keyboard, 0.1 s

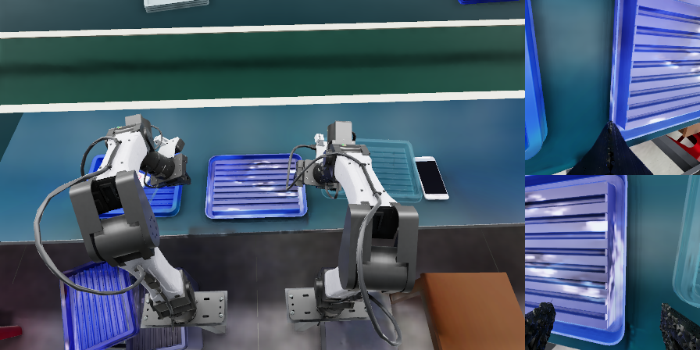R 127 754 419, -27 91 30, 96 28 1, 80. L -215 748 417, 42 90 14, 90 -43 5, 0. Camera 846, 0 86 50, 100 1 0

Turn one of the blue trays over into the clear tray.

R> a2 f5 w1 L> d2 f11 w2 k1 l2
